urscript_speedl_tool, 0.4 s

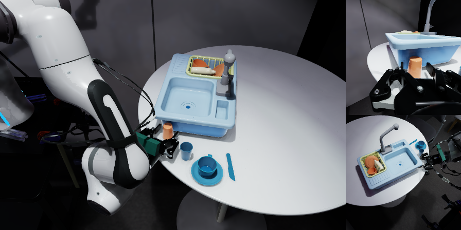R -14 655 596, 49 11 86, 87 0 -49, 66. Camera 686, 0 70 72, 100 0 0

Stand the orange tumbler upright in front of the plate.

speedl(in_tool([0.000, -0.001, 0.000, 0.00, 0.00, 0.00]), a=5)
rq_move(63)
